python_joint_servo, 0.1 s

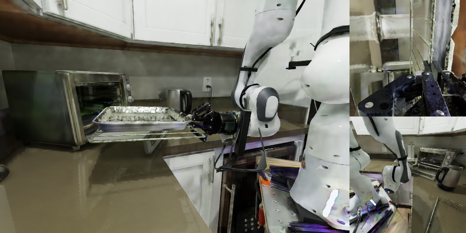R joints -42 5 5 -173 108 85 -86, 392 37 129, 80 59 10, -7 -8 99, 9. Camera 228 525 264, 35 -91 -23, -93 -37 1
arm.servo_j([-0.728, 0.093, 0.091, -3.015, 1.888, 1.484, -1.496])
arm.gripper.move(0.009)

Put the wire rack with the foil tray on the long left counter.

arm.servo_j([-0.695, 0.118, 0.113, -3.022, 1.816, 1.468, -1.554])
arm.gripper.move(0.000)
